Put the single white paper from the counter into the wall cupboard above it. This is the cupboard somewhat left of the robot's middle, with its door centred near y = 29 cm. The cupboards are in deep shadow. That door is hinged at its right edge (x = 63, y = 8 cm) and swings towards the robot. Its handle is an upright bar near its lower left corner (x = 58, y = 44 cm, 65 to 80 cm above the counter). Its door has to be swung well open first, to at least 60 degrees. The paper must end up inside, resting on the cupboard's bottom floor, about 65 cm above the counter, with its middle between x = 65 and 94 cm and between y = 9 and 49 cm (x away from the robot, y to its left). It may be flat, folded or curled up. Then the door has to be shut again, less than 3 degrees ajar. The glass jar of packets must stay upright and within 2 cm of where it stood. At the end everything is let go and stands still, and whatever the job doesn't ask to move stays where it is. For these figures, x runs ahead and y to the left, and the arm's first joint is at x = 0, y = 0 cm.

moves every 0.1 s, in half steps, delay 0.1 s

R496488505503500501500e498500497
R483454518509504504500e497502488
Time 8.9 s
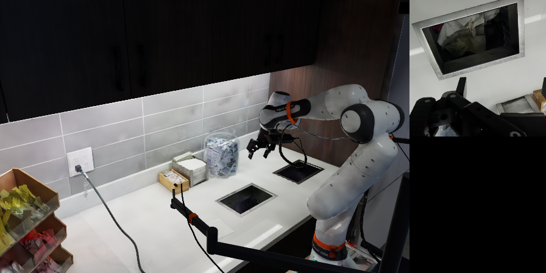C521 R558668607476596512413484453088e629579496

R463402535521506508500e490504473
R440334552536510515500e484506456
R419270551548514519500e475510435
R398216536557516526500e465514423
R424284518541512519500e473512439
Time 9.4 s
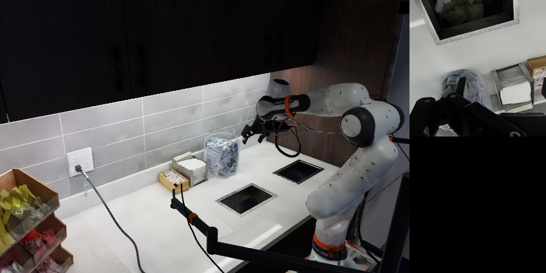C521 R547640616469589534412488453088e626580490

R410264496544510522500e461516435
R388240469551508525500e446520430
R408296475539508520500e452516447
R381270436544504522500e440522439
R351260400548500524500e428528434
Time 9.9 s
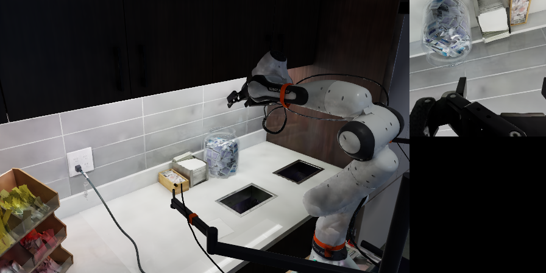C521 R529600611461572557412490453088e620583478

R380314419538500519500e438524451
R351316381541498519500e425532445
R326330352543494520500e414538446
R362372386533494515500e428530461
R337392359532490513500e415538459
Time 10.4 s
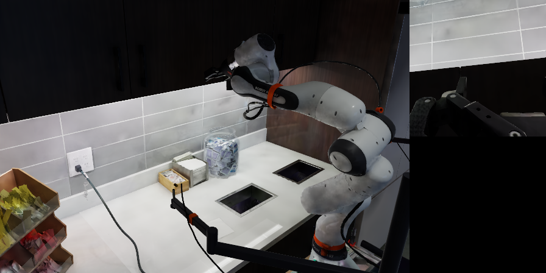C521 R501565589451549573415493447088e609588468

R322416345530488514500e408544463
R294436325530484514500e399548467
R349462373521490510500e420538478
R359486386517490508500e422540481
R372496403514490508500e429536488
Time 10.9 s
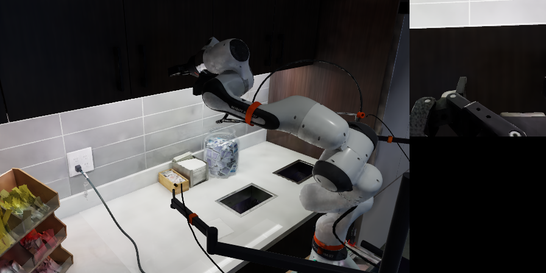C521 R466554556441532574421499438088e595596461

R377502410511488507500e433532495
R405502432508492505500e447526498
R444496464505496504500e462518500
R472488489503498505500
R487484501
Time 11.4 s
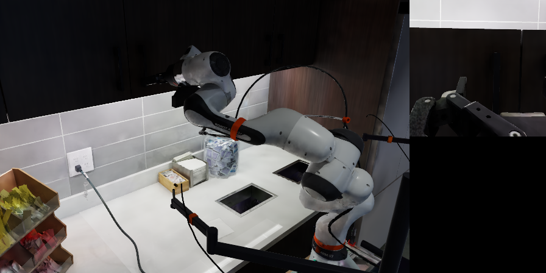C521 R451557543437528572425501434088e587600459

R489486502
R491486501
R490486499
R491490501
R493494500
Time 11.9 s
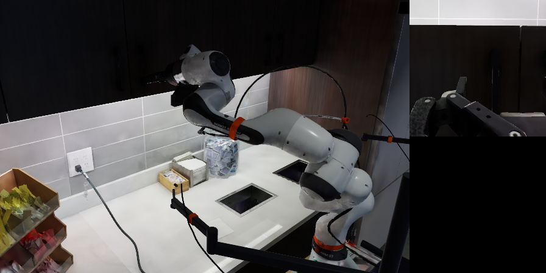C521 R450555544436526572425500434088e586600459

R494498499
hold
hold
hold
hold
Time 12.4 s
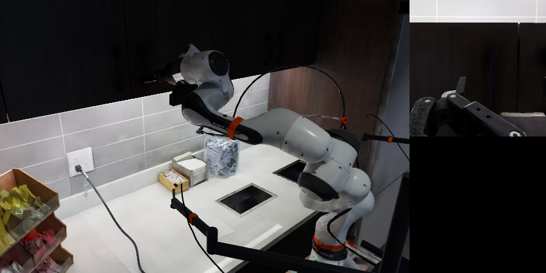C521 R450555543436526572425500434088e585600460

hold
R486498526502500499474
R472496546502500499473
R463494557500500500476
R460494556499498498470
R461492543497496499481
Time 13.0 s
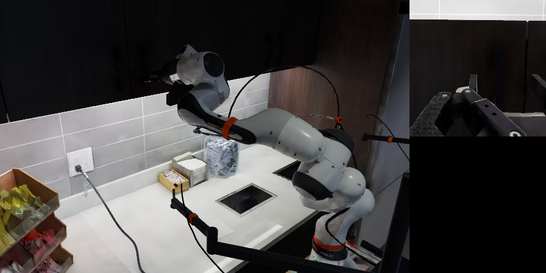C521 R446556551438525574423501436062e581600463

R466490529497494499484
R471490518496494500491
R474490512496494500500
R482492505497494499500
R484492505497494499490
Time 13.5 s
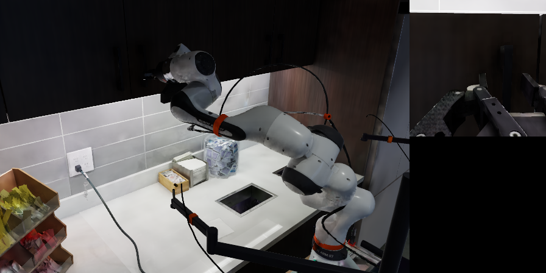C521 R441555556438525574423501436046e576600468

R485494507496494500490
R484494508496494500492
R483494511496494500500
R485492507496494500500
R489492502497494499500
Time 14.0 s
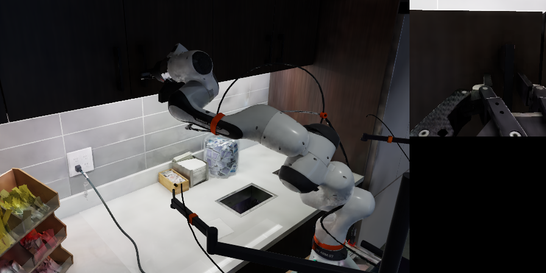C521 R439555558438525574424501436035e574600470

R493492497497494499500
R495494496497494499500
R497494495497494499500
R497496495497494499500
R498496497
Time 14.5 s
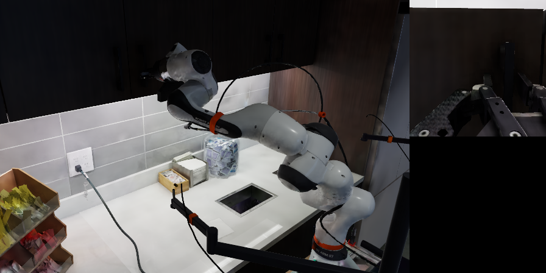C521 R439555558437525574424500435035e573599471

R499498498
hold
hold
R501502494
R502502496
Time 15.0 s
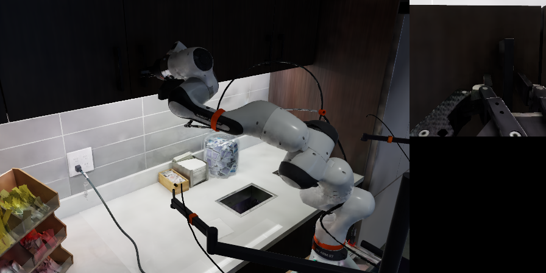C521 R438554558435526572426500433035e574598473

hold
R504502502
R505502504
R505502504500502500465
R502504503500502500465
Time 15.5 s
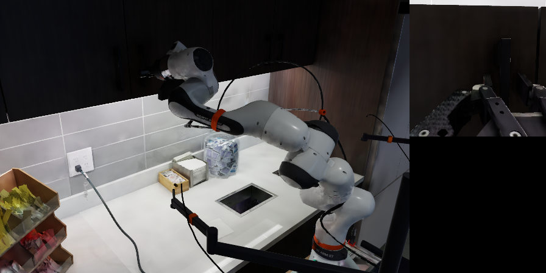C521 R438554558435526572426501433034e574598472

R502504503498502501467
R504502502498502501477
R503502501498502501488
R504502502498502501489
R504502502498502501489
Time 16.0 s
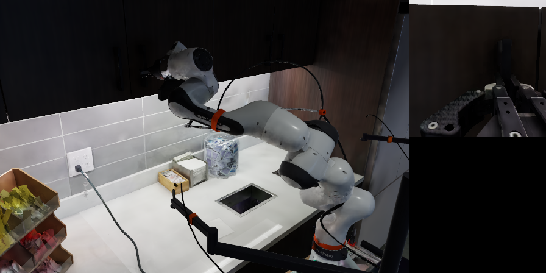C521 R438554558435526572426501433011e575598472

R504502502498502501489
R504502502
hold
R504502502
R504502502
R514502491498498501490
R525502480500492500490
R545502462500482500490
R561502447502474499490
R561502450501472497490
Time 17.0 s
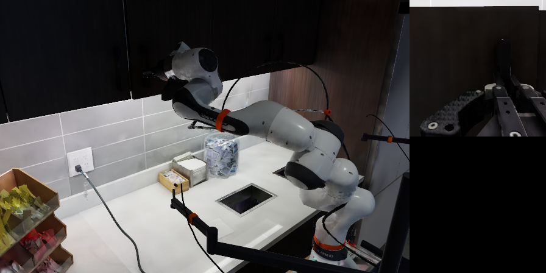C521 R443554553432525569428499430011e582596469

R567502448501468497490
R571502451503466498490
R575502450503462498490
R556502465503470498490
R559502465504470500490
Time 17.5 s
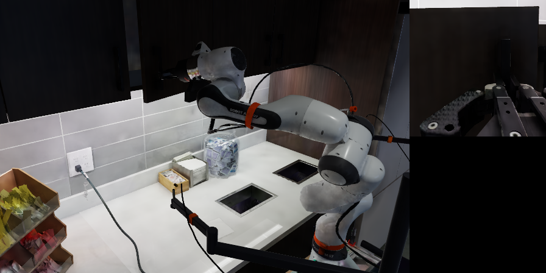C521 R455554544423527557440499420011e600591466

R564500467504470500490
R575500462504466500490
R560500471504474500490
R564500474506472501490
R571500474506472501490
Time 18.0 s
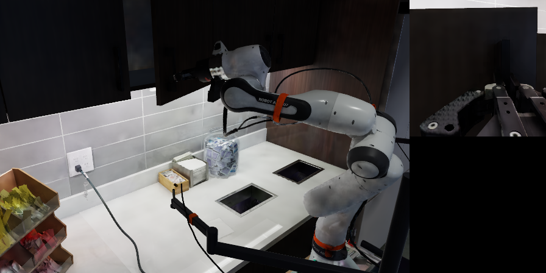C521 R467554537414528543454498411011e619587468

R585500470506468501490
R569500475506476501490
R578500477507476503490
R586500479506474501490
R599500477507470500490
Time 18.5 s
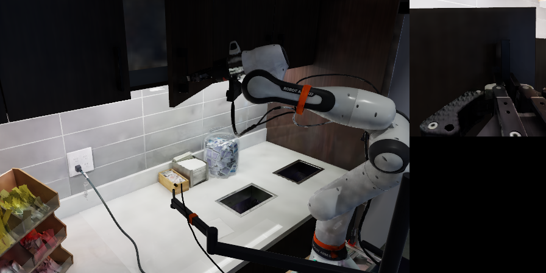C521 R479554533408527528471497404011e636587474

R611500477507468500490
R618500480507466500490
R615500484506468501490
R617500490506468501490
R618500492506466501490
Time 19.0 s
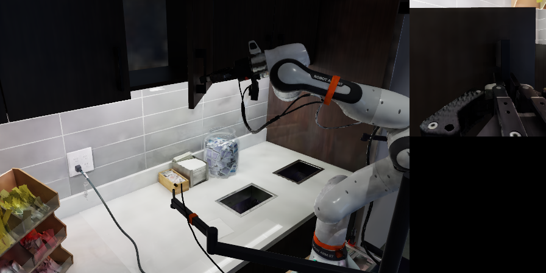C521 R496554530404527510489497401011e653591481

R611500496507468503490
R612500500507468503490
R612500505507468503490
R607500508505470504490
R607500513506468506490
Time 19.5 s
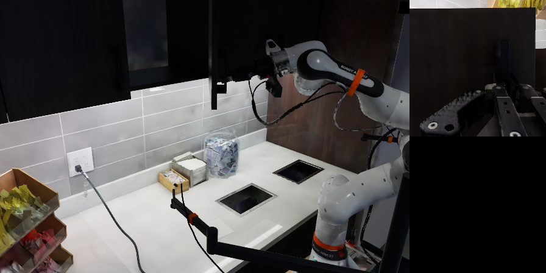C521 R514554530404528492508497400011e666597488

R609500516506468506490
R610500520506468506490
R609500526506466506490
R607500531508466505490
R607500534508466505490
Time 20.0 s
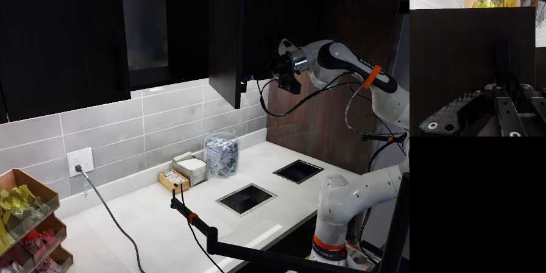C521 R530554533407526475525496403011e674603494

R579500528509474504490
R578500534509474504490
R578500538511474502490
R582500540511472502490
R574500538511476502490
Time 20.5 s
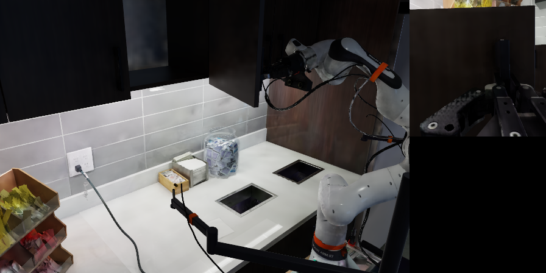C521 R545554539413525458542495410012e678606503

R566500537511478502490
R555500534511482502490
R548500531511484502490
R541500528511486502490
R538500526512488504490
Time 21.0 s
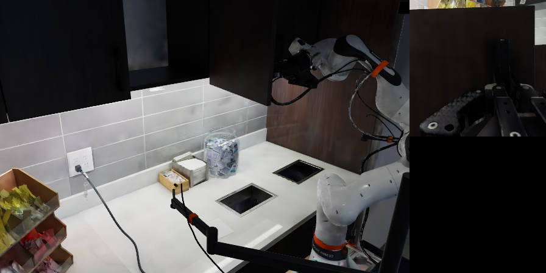C521 R554554544418525449552495415012e680607510

R534500524512490504490
R531500523512490504490
R531500523512492504490
R531500523512492504490
R527500521511492502490
